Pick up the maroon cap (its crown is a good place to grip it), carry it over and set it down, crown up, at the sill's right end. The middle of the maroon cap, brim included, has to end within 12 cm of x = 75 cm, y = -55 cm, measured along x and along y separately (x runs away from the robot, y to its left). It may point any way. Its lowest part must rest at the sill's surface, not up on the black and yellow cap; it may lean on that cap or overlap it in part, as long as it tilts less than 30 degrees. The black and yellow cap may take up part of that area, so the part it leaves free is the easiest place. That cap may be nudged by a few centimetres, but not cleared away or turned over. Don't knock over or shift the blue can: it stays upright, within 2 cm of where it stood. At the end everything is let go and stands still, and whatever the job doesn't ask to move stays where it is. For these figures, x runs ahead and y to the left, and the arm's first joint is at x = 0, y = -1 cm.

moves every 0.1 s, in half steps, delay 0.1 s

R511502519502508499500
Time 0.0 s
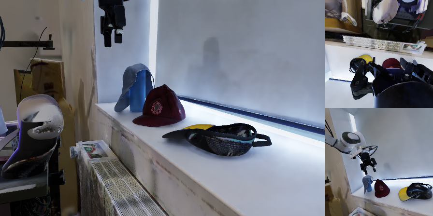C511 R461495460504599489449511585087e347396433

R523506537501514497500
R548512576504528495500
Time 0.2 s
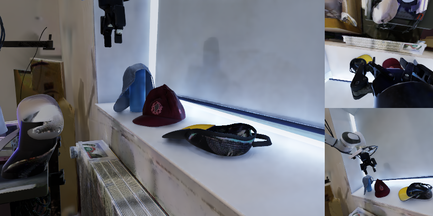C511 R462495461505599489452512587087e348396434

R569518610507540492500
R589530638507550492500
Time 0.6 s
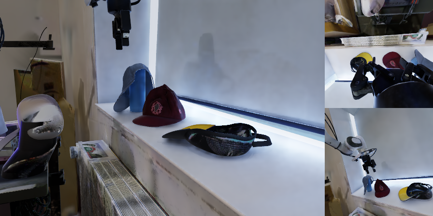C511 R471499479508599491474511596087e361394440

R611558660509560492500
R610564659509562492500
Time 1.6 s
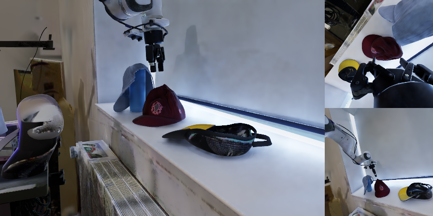C511 R497520522512599494536501593087e399406462

R533504518499512494500
R525496507499506494500
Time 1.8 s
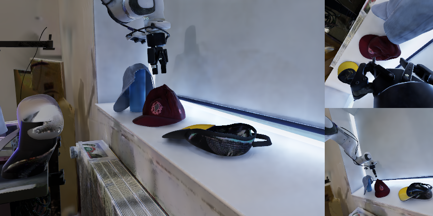C511 R499521524512599494540500592087e401408463

R517494502499504494500
R514494501
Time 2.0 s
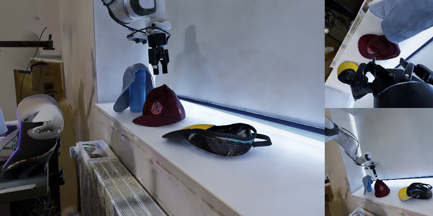C511 R500521525512599494540500591087e402408464

R514496501
R510496501
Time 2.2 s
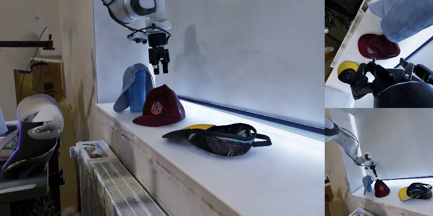C511 R500520524513599494541500591087e402408464

R507498501
R505500502
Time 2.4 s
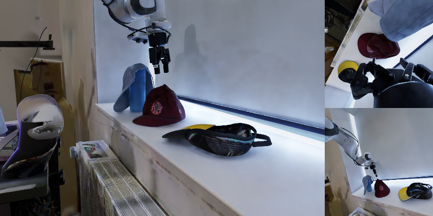C511 R501520525514599494541500591087e402408464

hold
hold
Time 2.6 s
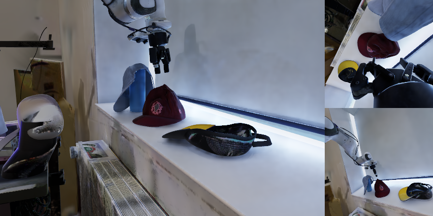C511 R501520525515599494541500591087e402408464

hold
hold
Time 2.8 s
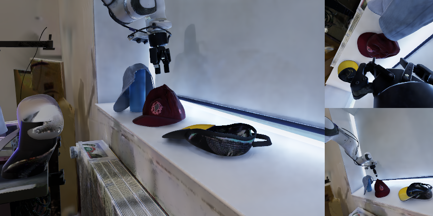C511 R501520525515599494542500591087e402409464

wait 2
R500524500
R503550501
R503574501
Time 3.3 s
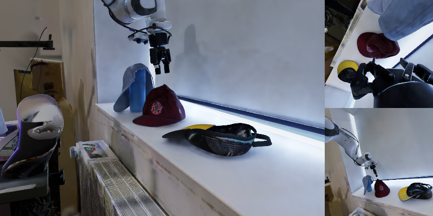C511 R502523525515599494541500591087e403410465

R502590499
R498582497
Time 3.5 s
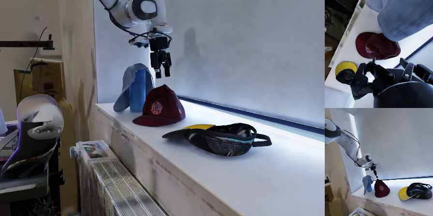C511 R502528525515599494541500591087e405411466

R496566497
R495538496500500500460
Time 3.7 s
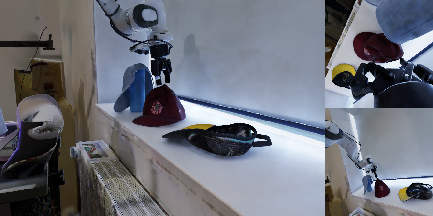C511 R503534525514599494541500591087e407413467

R494514497500500500460
R494500497500500500460
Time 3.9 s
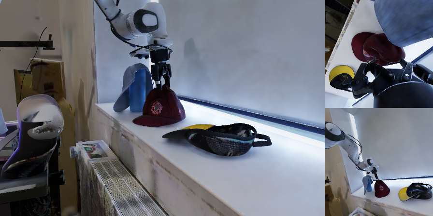C511 R503537525514599494541500591074e408414468

R494494497500500500460
R494494494500500500460
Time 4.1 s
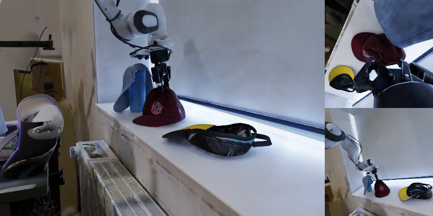C511 R503537525514599494541500591050e409415468

R494494494500500500460
R494494494500500500460
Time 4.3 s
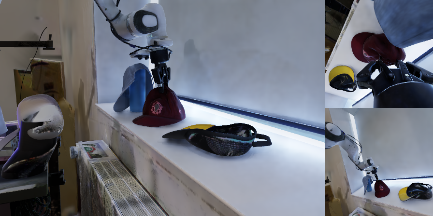C511 R503537525514599493541500591030e409415468

R495494496500500500465
R494494497500500500475
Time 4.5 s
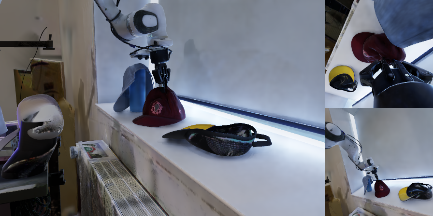C511 R503537525514599494541500591015e409414468

R494496497500500500485
R493498495500500500490
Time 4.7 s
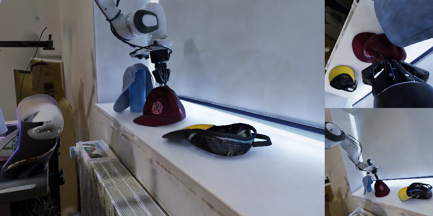C511 R503536525515599494541500591009e408414468

R494500497500500500492
R496502497500500500492
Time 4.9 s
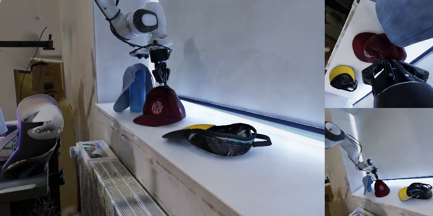C511 R502536525514599493541500591008e408414468

R497502499500500500492
hold
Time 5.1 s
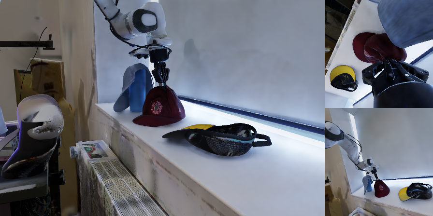C511 R502536525514599493541500591007e408414468

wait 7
R505482497
R507464492
R519436476
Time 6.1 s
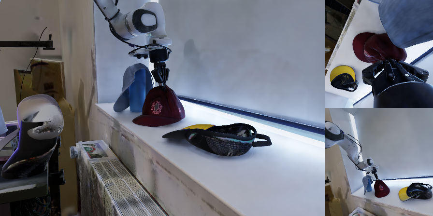C511 R502535524515599494541499591007e407413467

R529412461
R534408446
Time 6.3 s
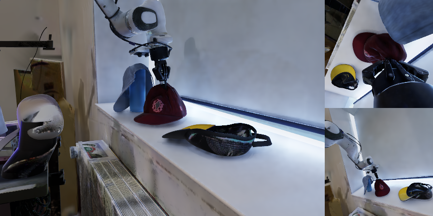C511 R505529522517598494542498591007e406411466

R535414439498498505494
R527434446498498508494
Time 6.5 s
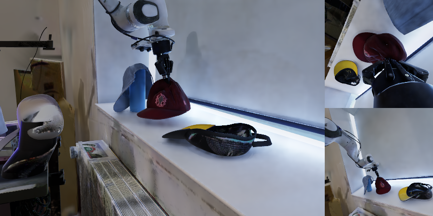C511 R509523517519598493543498590002e404410463

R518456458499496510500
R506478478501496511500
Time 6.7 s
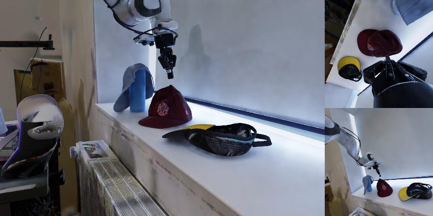C511 R510520514519598493543499590000e404409462

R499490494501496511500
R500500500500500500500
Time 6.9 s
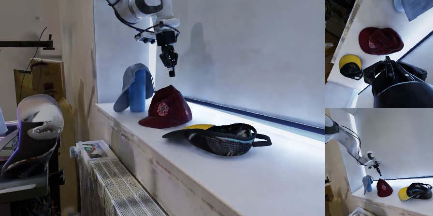C511 R511519513518598493543499590000e403409462

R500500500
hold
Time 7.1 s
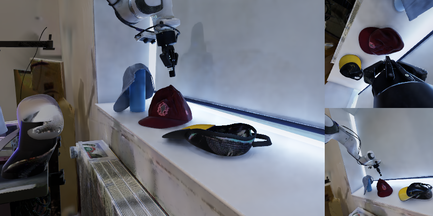C511 R511519513519598493543498590000e403409462

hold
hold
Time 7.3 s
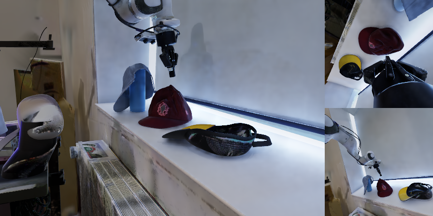C511 R511520513519598493543498590000e403409462

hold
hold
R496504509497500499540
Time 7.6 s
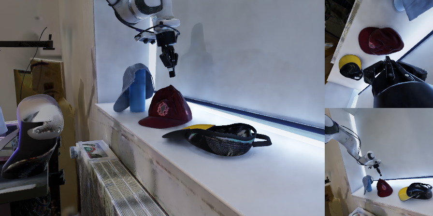C511 R511520513519598493543498590002e403409462

R493510520497500499540
R491520525495500496540
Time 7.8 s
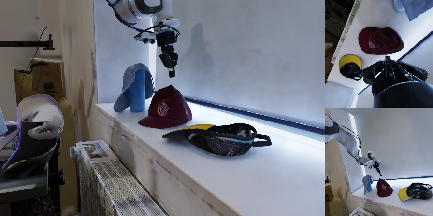C511 R510520514519598492543499590017e403409462

R491530528495498496540
R495542524494498494540
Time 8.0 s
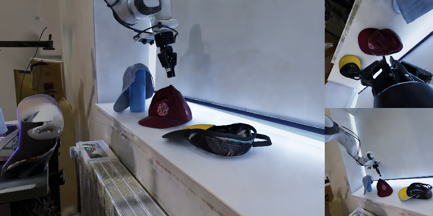C511 R509520516520598491543499590031e403409463

R499552519494500494540
R503560514495500496540
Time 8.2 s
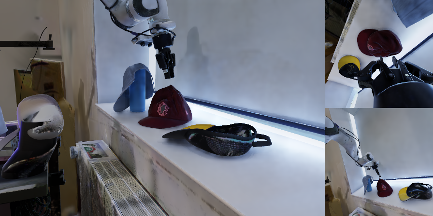C511 R508524518522597490542500591054e403409465

R507562512496500497538
R508560509499500498528
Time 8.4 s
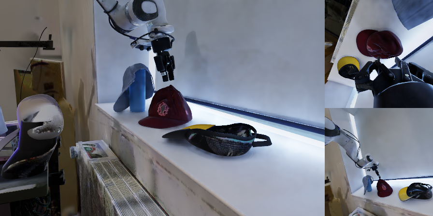C511 R507528518523597489542501591073e404411466

R508556507500500500519
R509548504500500500510
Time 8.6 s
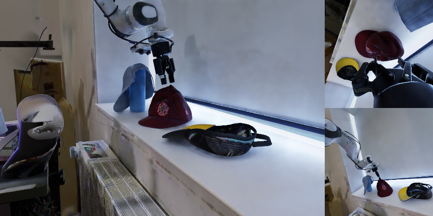C511 R507531519523597489542500591086e405412467

R509542504
R509530504500500500460
